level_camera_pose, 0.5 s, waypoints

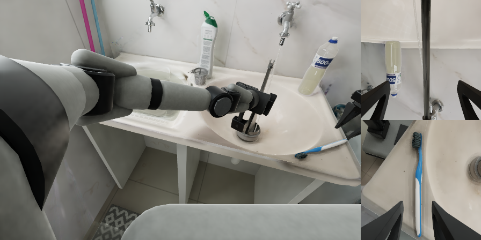R 442 368 317, -44 89 -13, -29 0 96, 34. L 259 380 483, 60 41 68, -76 4 65, 79. Base. Camera 457, -1 72 70, 100 1 0
R611592329456589487471500596034 L565595371560541568424504565079 B500500500

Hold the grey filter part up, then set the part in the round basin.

done
